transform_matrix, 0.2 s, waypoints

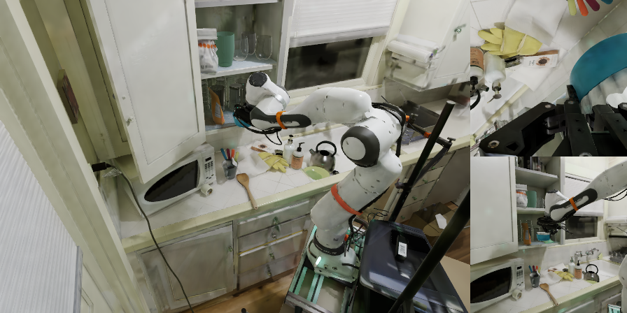R 494 -264 442, 27 -51 -81, 96 8 27, 9. Camera -9 792 1095, 40 -69 -60, -87 -50 0
matrix: 0.071 0.960 0.270 0.494 0.854 0.081 -0.513 -0.264 -0.515 0.267 -0.815 0.442; gripper: 0.009

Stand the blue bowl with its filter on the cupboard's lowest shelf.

matrix: 0.047 0.973 0.228 0.560 0.872 0.071 -0.485 -0.308 -0.487 0.222 -0.845 0.432; gripper: 0.000
